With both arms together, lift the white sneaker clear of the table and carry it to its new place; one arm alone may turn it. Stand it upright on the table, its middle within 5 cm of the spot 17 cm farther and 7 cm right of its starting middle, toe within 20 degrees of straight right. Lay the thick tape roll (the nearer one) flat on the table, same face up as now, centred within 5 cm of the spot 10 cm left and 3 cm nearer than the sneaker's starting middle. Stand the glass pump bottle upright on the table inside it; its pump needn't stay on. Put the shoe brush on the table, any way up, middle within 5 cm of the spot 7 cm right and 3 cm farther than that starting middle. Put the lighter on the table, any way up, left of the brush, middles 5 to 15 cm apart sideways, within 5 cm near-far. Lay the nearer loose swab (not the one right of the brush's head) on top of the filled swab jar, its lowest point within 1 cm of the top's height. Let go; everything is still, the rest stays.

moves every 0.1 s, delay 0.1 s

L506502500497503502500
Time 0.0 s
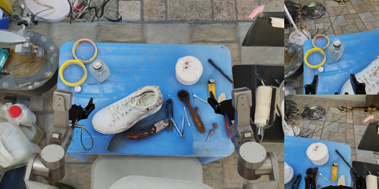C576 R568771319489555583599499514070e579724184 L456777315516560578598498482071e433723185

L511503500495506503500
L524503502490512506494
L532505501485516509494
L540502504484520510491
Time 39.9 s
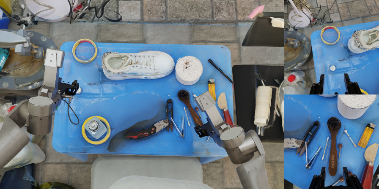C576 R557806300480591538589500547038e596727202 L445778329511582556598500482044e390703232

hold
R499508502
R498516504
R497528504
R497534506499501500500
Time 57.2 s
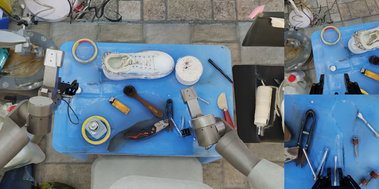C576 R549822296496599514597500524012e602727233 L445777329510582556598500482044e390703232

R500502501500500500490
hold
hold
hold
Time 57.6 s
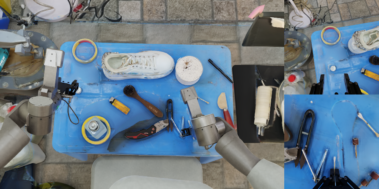C576 R549822296496599514597500524001e602727233 L445777329510582556598500482044e390703232

hold
R500493500
R500486500
R500476501
R500470500e512493500
R499480501e510494502
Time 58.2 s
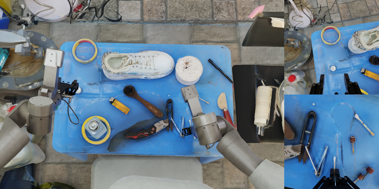C576 R549816295497599513597500524001e604726232 L445777329510582556598500482044e390703232

R501492503
hold
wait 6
R499496507
R499492515500498500500
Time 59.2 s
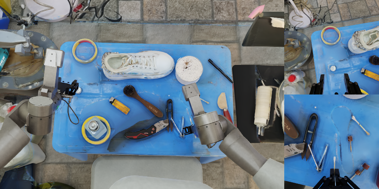C576 R549812296496599514597500525001e605725234 L445777329510582556598500482044e390703232

R499483535501497500500
R499477549501496500500e497491540
R498474563501495501500e495486552
R500474569502494499500
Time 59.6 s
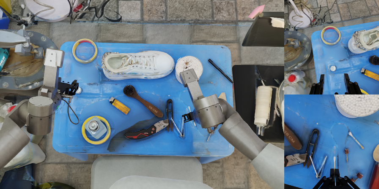C576 R548806309495599513595501530001e604723244 L445777329510582556598500482044e390703232

R500477572502494499500
R497480571501494500500
R500487566501495499500e482466557
R500491560501496499500e480462553
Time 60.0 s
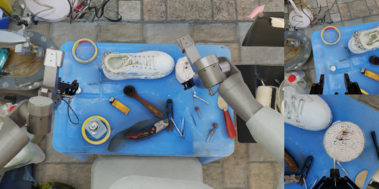C576 R547799335493599512592502538001e598716264 L445777329510582556598500482044e390703232

R504502541501497498500
R504510525502499498500
R502516507
R502513501
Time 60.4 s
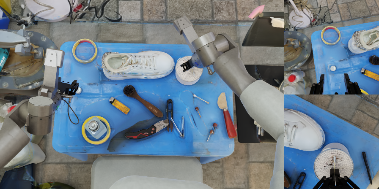C576 R547801348493599514591501542001e592707277 L445777329510582556598500482044e390703232

R501506500500500500514e498493506
R501501500499500500508e501491507
R504497503500499498511
R502497502500500499505
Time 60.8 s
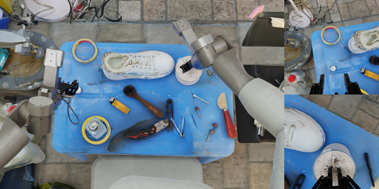C576 R547803348493599513591501542010e591705278 L445777329510582556598500482044e390703232

R500498500
hold
Re502494504
Re502494504
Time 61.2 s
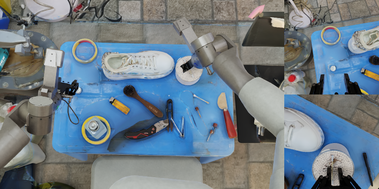C576 R547803348493599513591501542014e591705278 L445777329510582556598500482044e390703232

R503498503
R501499501
hold
hold
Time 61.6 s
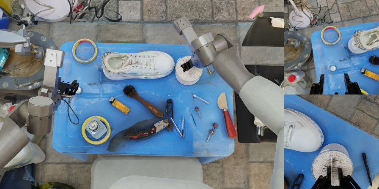C576 R547802349494599513591500542014e591703279 L445777329510582556598500482044e390703232

R500491500
R500481500
R507470492505503502506
R514463482510506504506
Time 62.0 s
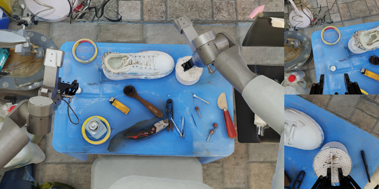C576 R548797348494599514591499541015e595703277 L445777329510582556598500482044e390703232

R522468469512509506511e562496457
R524472462514511506508e559491451
R522482468510508503508
R512490475505504503500
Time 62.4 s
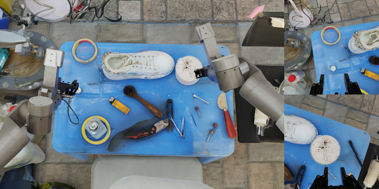C576 R556784339491594534596499528027e615701263 L445777329510582556598500482044e390703232

R504496488502502502500
R502500494
R499501498
hold
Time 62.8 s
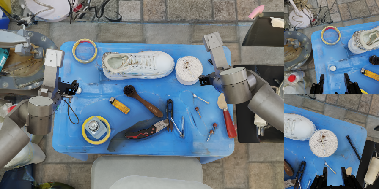C576 R558782334490592537597500525030e621700257 L445777329510582556598500482044e390703232

hold
hold
hold
hold
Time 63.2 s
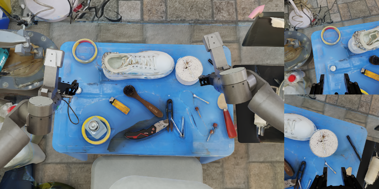C576 R558782334490592537597500525030e621700257 L445777329510582556598500482044e390703232

hold
hold
hold
hold
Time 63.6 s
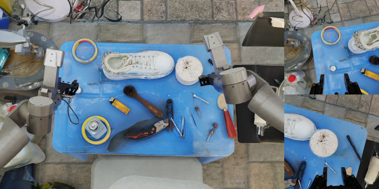C576 R558782334490593537597500525030e621700257 L445777329510582556598500482044e390703232

hold
hold
hold
hold
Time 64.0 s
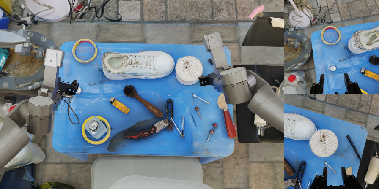C576 R558782334490593537597500525030e621700257 L445777329510582556598500482044e390703232

done
